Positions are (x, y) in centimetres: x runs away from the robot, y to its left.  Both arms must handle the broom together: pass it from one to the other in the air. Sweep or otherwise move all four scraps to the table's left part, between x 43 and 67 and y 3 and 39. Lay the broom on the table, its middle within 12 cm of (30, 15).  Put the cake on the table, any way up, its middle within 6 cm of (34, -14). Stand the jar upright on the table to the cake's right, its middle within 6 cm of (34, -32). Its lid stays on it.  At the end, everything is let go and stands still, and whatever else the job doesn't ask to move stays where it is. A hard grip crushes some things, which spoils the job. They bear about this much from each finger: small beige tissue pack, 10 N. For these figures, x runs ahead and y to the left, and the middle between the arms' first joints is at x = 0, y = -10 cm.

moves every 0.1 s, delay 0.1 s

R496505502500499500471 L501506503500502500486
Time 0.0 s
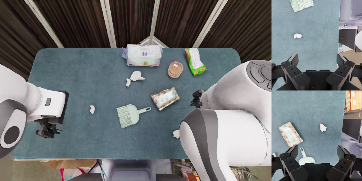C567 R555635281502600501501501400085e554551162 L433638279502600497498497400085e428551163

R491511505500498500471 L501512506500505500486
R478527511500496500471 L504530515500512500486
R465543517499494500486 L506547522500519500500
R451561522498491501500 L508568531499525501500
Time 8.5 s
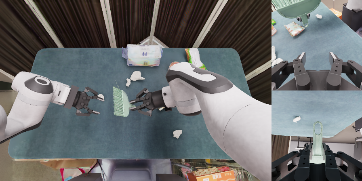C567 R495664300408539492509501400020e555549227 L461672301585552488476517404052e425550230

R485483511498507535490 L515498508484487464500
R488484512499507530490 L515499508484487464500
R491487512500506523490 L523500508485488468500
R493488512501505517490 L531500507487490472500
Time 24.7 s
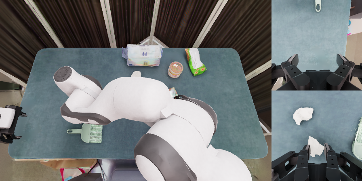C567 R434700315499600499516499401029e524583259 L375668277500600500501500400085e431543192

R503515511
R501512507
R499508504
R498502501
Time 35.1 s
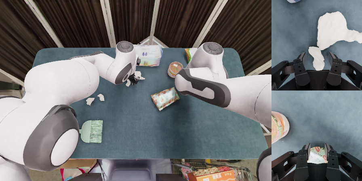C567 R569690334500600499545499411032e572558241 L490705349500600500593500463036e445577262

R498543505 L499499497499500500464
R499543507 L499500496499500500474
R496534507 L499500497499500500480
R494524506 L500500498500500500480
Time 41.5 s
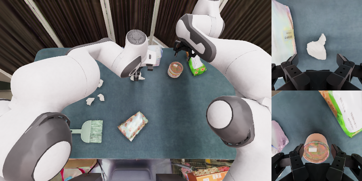C567 R570682380494599486591500459060e573596271 L504686357503599515491515402085e445572259

R495503506498495501500 L501505513
R496501502498495500500 L501505512
R496501501498495500500 L502505511
R495501500498495500500 L502504508
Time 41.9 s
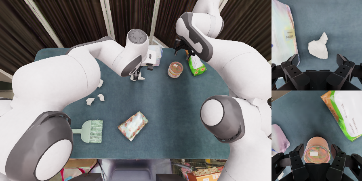C567 R570682382494599485592500460060e572601273 L504686359501599515489515402085e445573260

R495502501499496500500 L501503505
R496502502 L500500502
R498501502 L499498500
L499497498
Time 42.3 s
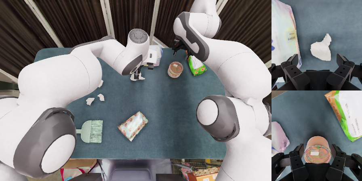C567 R568683382495599484593499464060e570602274 L504688361501599515489515402085e445575261

R502498500 L499497498
R501498499 L499498497
L498498497
R499499498 L498498497
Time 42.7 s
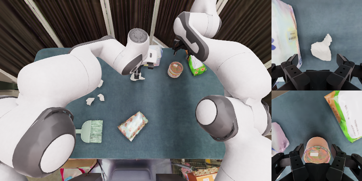C567 R569683382495599484593499464060e570603274 L504687361501599515490515402085e445575262

R499499498 L498498498
R499499498 L498498498
R499499498 L498498498
R498499498 L498498498
R498499498 L498498498
R498499498 L498499498
R498499498 L499499497
R499499499 L499500497
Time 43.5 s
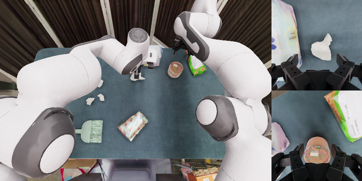C567 R569683382494599484593500463060e570603274 L504687361501599515490515402085e445575261

L499501498
hold
hold
hold
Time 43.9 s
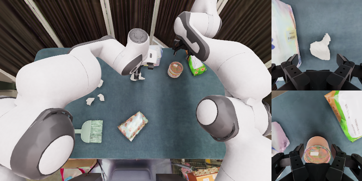C567 R569683382494599484593500463060e570602274 L504687360501599515490515402085e445575261

hold
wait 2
L500507501
L501514501
L501528501
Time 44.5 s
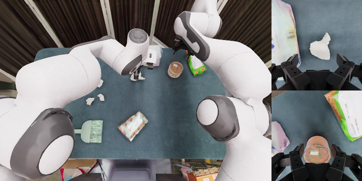C567 R569683382494599484593500464060e570602273 L503688360501599515490515402085e445575261

L503541501
L505546502
L507547504
L508539505
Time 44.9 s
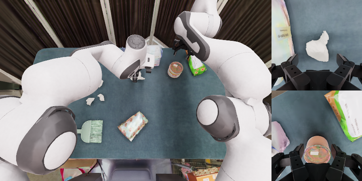C567 R569683382494599484593500464060e570602273 L502697359500599515490515402085e445577263

L508530507
L508519508
L508511510
L508507510
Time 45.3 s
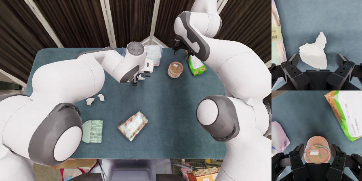C567 R569683382494599484593500464060e570602273 L502703358501599514490514402085e446581265

L508506510
L508506510
L508506510
L508506509
L506507507
L503506505
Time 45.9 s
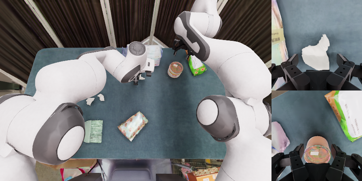C567 R569683382494599484593500463060e570602273 L504704360501599515490515402085e447582266

L500503503
hold
L498498500
L499497498
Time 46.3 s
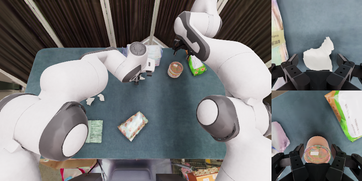C567 R569683382494599484593500463060e570602273 L504705361501599516490516402085e448584267

L499497497
L499497497
L499497497
L499497497
L499497497
L499497497
R500509500 L499497497500501500460
R500516500 L499497497500501500460
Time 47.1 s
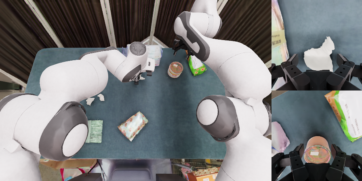C567 R569683382494599484593500463060e570603274 L504705361501599516490516402084e448584267

R500532500 L499498497500501500460
R501544500 L499499496499501500460
R502548499 L498500496499501500460
R503547499 L498501496499501500460
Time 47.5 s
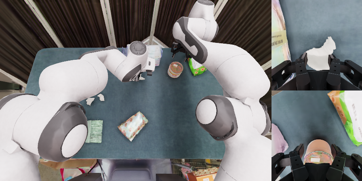C567 R568693382492598484593502463060e571606274 L504704361501599516490516402042e448583266

R503535496 L498501497499500500460
R502523493 L499501498500500500460
R500510487500499497500 L499494499500500500460
R500500482500500497500 L499488500
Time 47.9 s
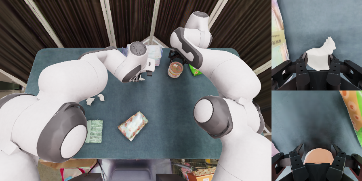C567 R566705381491598485593503463060e572609275 L504704360501599516490516402042e447582266

R498493466499500496500 L498470500
R497488452499500496500 L497453500
R495487437498501496500 L482449497
R493487426498501497500 L467451492
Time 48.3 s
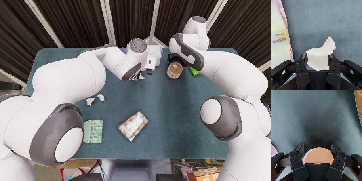C567 R564705375491599486593503464060e574600271 L503695361500599517489517402042e445578263

R492489419497501497500 L444468485
R492490416497501497500 L426483479
R492492415498502497500 L417494476498499497490
R492492417498502497500 L415499476499499496490
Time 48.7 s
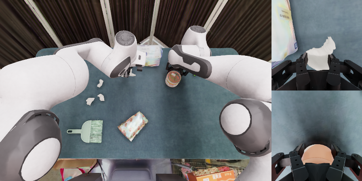C567 R560704356492599485594502465060e577583263 L483687357498599516488515402042e437568256

R492492419499502498500 L417499477500499496490
R493492420499502498500 L420496478501499497490
R493492422499502498500 L422494479501499497490
R494492423499502497500 L423492481501499497490
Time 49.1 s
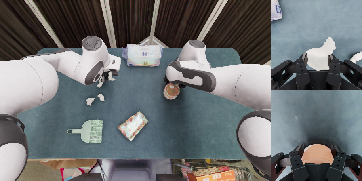C567 R556704336492598484594502465060e576570253 L455689351499599514489514402042e427562250

R493492424499503497500 L427497483502499497490
R493492425500503497500 L431502486502499497490
R493492425500503497500 L450517491502499497490
R494492426500502497500 L466530496502499497490
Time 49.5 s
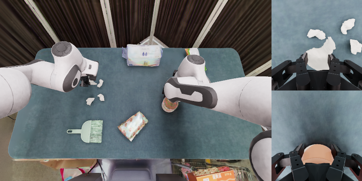C567 R552704317492598484594502465060e573561244 L431690345499599514489513402042e421559245

R496492430500502497500 L486535502502499497490
R497492435500502497500 L498537508502500497490
R500492449 L504533513502500498490
R502492461 L504527516
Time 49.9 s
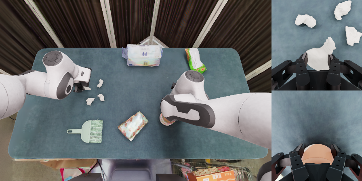C567 R548704299492598484593501463060e568554236 L426699341501599513490513401042e418560247

R504493477 L503518517
R505494487 L501510519
R505495493 L500505520503499500490
R505496496 L499503520503499500490
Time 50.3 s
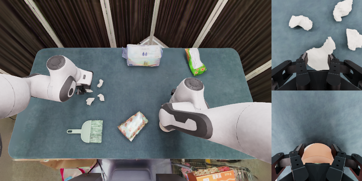C567 R548703294494598484593500463060e565552232 L427703340502599513489513401042e417562250

R505496496 L499503520503499500490
R504496496 L499503520503499500490
R504496496 L499504518
R503496496 L501505513
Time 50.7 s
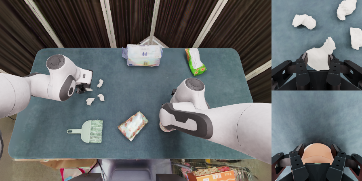C567 R549703294493598484593500463060e565551231 L427702343501599515489515402042e418563250

R502497497 L501505507
R501498499 L501503503
hold
hold
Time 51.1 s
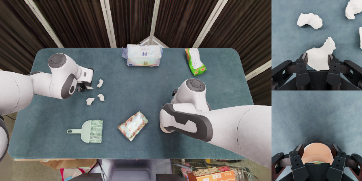C567 R550702293495599484593499463060e564550229 L427704346502599516489516402042e418565252

R498501501 L500499498
R498501501 L500499498
R498501501 L500499498
R499501501 L500499498
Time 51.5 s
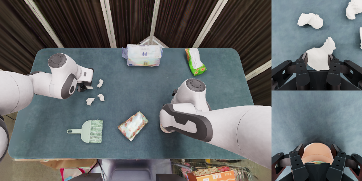C567 R550702293495599484593499463060e564550229 L427704346502599516490516402042e418565252

R499502501 L500499498
R499502501 L500499498
L500499498
L500499498
R501498506499500501525 L500499498500500500540
R503495511499500501525 L500499498500500500540
R504482513499500501525 L500499498500500500540
R504470513499500501513 L500499498500500500536
